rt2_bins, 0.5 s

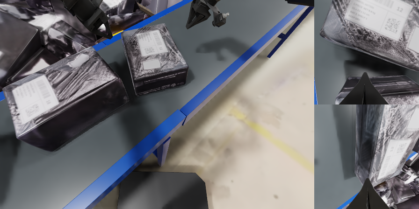R 728 -74 171, -2 50 -87, -35 81 47, 0. L 661 205 173, 19 -37 -91, -80 -60 8, 0. Base. Camera 217 26 469, 50 2 -87, 2 -100 -1

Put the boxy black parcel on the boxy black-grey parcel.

0 126 130 87 131 127 127 255 132 116 89 128 127 127 255 128 128 128
